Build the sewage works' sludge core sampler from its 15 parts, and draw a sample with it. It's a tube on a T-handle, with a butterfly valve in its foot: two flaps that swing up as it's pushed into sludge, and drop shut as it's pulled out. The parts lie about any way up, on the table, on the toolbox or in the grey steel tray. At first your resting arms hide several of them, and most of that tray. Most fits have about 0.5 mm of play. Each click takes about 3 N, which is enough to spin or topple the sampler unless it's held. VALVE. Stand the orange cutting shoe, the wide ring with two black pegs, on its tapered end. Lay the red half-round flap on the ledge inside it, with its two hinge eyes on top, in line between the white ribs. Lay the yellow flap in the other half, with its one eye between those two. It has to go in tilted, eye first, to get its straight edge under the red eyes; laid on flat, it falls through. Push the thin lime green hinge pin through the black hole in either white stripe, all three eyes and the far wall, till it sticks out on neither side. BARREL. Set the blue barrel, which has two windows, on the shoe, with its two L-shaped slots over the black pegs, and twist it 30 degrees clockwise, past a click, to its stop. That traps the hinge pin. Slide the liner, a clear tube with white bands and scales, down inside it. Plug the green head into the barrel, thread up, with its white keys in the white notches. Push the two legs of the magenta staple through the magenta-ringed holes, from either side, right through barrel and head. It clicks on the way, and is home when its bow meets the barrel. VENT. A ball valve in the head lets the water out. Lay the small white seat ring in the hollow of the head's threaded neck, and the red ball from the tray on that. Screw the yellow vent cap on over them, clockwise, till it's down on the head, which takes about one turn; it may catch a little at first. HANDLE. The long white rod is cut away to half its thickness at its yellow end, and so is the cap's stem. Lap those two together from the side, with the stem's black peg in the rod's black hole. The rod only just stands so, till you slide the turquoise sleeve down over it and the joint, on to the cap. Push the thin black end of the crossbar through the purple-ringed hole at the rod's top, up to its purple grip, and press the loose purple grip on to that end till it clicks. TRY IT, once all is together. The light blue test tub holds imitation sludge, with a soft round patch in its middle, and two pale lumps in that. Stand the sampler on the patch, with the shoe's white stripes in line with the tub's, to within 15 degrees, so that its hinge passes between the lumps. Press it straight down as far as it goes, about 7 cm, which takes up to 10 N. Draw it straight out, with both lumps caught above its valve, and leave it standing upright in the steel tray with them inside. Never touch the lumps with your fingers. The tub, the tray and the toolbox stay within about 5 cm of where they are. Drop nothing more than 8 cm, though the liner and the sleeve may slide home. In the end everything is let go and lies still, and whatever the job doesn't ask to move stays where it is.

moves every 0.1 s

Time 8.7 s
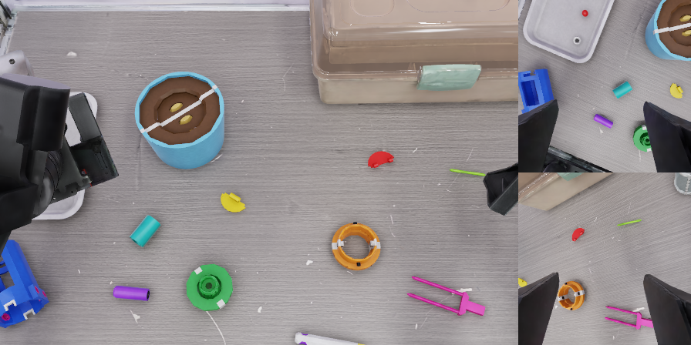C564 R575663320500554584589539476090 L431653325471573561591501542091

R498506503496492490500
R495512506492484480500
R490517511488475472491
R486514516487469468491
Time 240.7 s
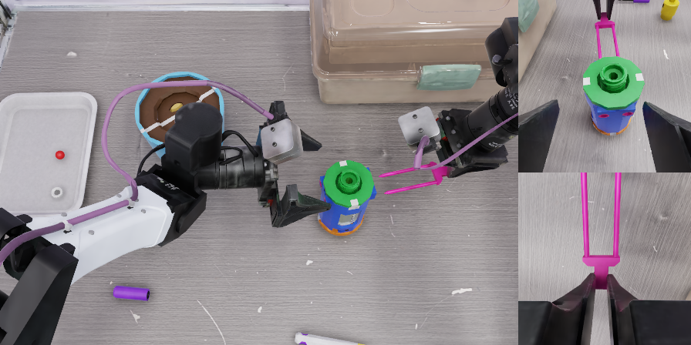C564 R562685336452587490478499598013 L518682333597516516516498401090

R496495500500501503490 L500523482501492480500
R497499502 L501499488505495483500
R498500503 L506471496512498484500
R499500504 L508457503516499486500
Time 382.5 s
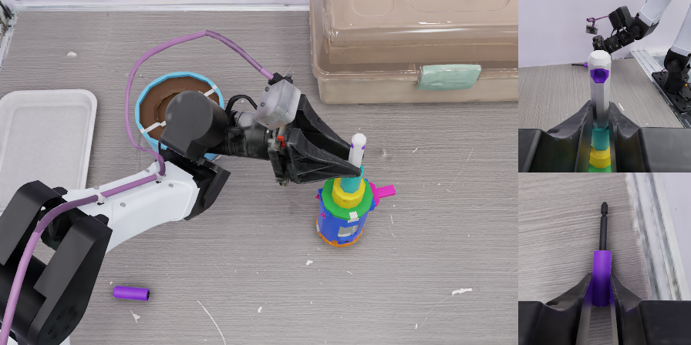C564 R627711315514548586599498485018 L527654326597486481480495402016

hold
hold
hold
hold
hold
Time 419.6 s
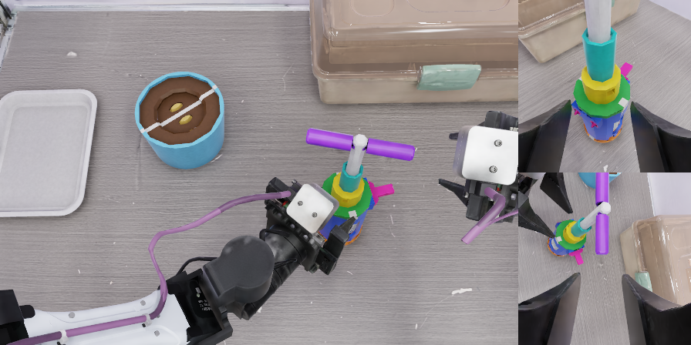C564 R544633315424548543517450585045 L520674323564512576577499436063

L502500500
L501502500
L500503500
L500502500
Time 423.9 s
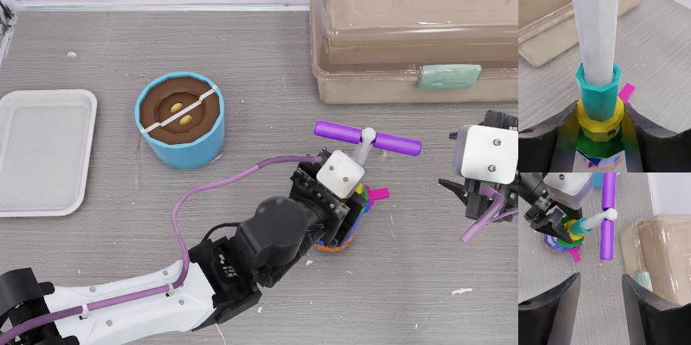C564 R544633315424549544517450585045 L526675330563522574576500435042

L502448502507500491490
L503448502508500490490
L504448503509500488490
L504448503509500488490
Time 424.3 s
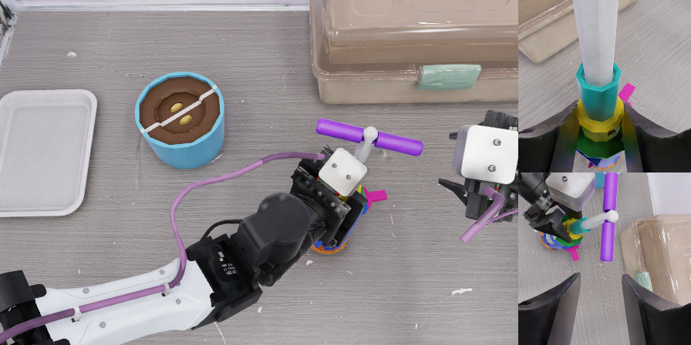C564 R544633315424549544517450585045 L525675330563525574576501435042

L504448503509500488490
L504448503509500488490
L504448504509500487490
L506450504509500487490
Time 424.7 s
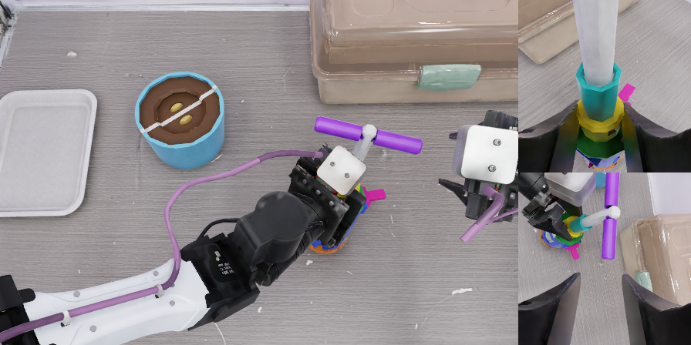C564 R544633315424549544517450585045 L525672330563524574576501435042

L506457505509500488490
L505469504507500491490
L504483503505500493490
L503493502503500496490
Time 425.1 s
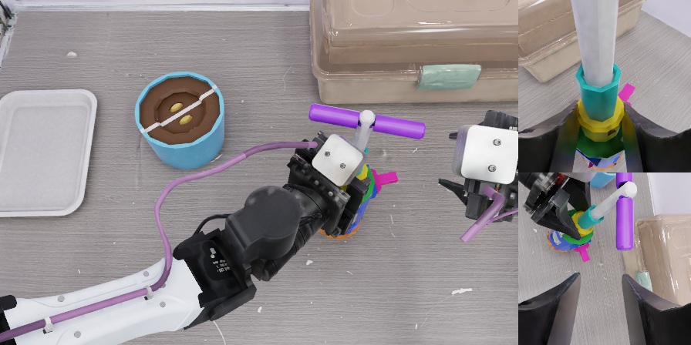C564 R544633315424549544517450585045 L526663331564514575576498435042

L502497502502500498490
L502500501
L501503501
L501505500
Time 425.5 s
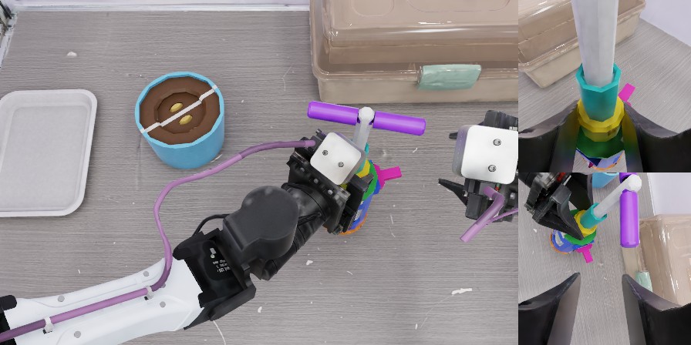C564 R544633315424549544517450585045 L527661331565512575576497435042

L501506500
L501506500
L501506500
L501506500
L501506500
L501506500
L500504500
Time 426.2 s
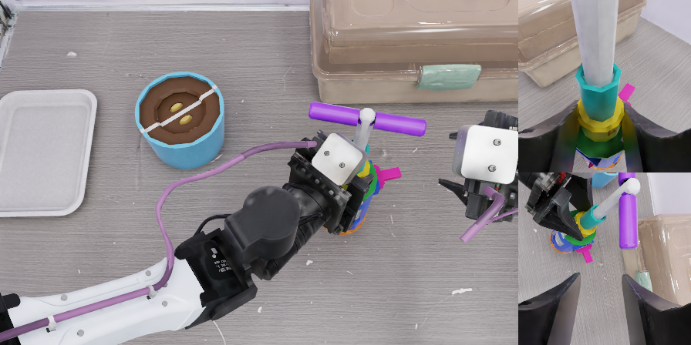C564 R544633315424549544517450585045 L527662331565512575576498435042

L500502499
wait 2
L491497503498499502490
L482493507497499504490
L471481513497497505490
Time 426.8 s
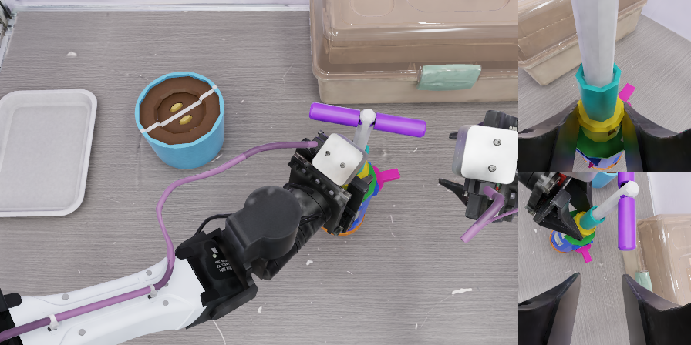C564 R544633315424549544517450585045 L526663331564514575576498435042

L463468517497496504490
L457451522499495501490
L457439523502495498490
L458441522503496497490
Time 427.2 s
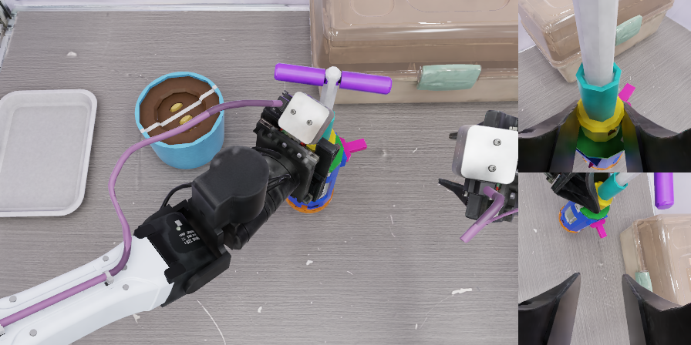C564 R544633315424549544517450585045 L514653340558516580581499442042

L459450520502496498490
L457464521500496500490
L455474522499496501490
L451481523499496501490
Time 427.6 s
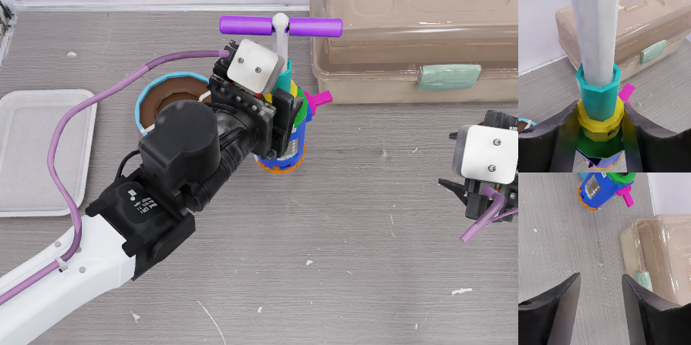C564 R544633315424549544517450585045 L501644350551513585586498448042

L448483524500495500490
L447482524501495499490
L447481524502495499490
L448480524502495499490
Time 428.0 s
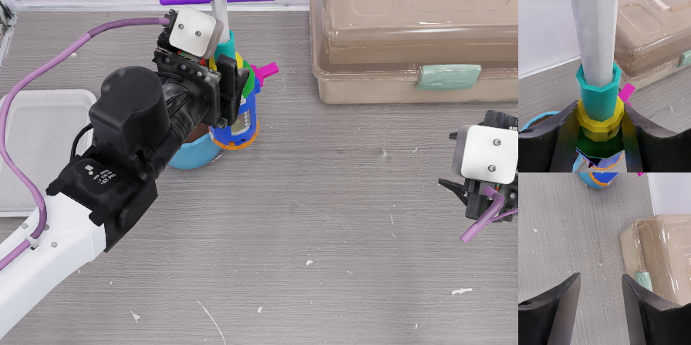C564 R544633315424549544517450585045 L483644361542514590591498458042

L449479524502495499490
L451478526503494498490
L452480528504494498490
L464494524503496499490
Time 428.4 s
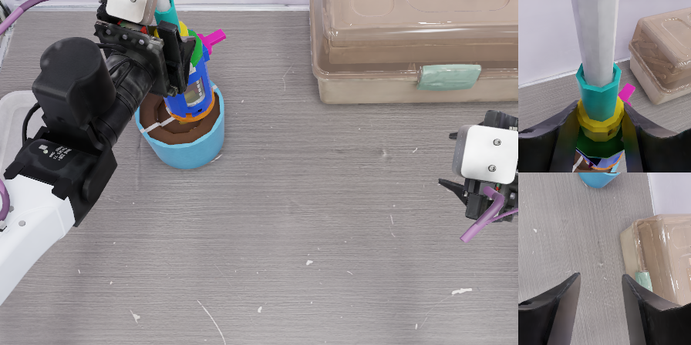C564 R544633315424549544517450585045 L466640371532511594595498468042

L475508519503498499490
L490520510501501500490
L499528503499503500490
L504524498498504500490
